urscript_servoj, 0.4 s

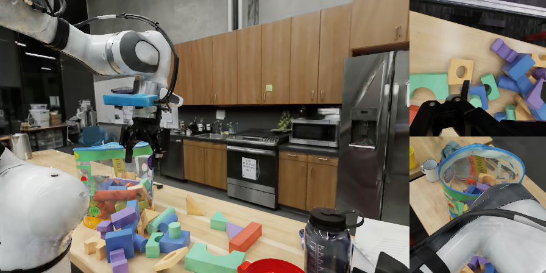R joints 0 -43 -3 -147 1 92 -7, 268 -6 293, -22 5 -97, -8 99 7, 83. Camera -185 -469 450, 85 50 -14, 50 -86 -4
servoj([0.0076, -0.7489, -0.0536, -2.5717, 0.0157, 1.6143, -0.1204])
rq_move(15)

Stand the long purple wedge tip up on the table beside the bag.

servoj([0.0153, -0.6262, 0.0682, -2.4400, 0.1216, 1.6557, 0.1478])
rq_move(16)
